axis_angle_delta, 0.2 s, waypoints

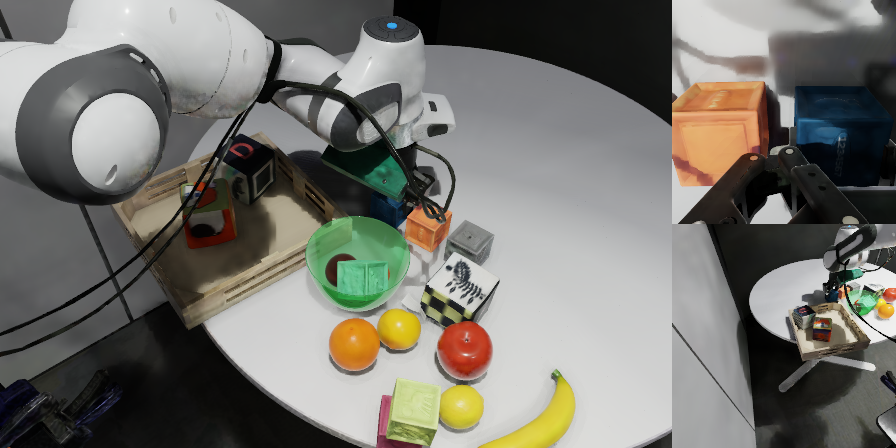R 800 -28 31, 15 0 -99, 1 100 0, 51. Camera 162 -402 746, 54 42 -73, 62 -79 0

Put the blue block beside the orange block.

position: -0.4 -0.2 0.4; rotation: -0.26 0.55 -0.79 0.8; gripper: 1.2
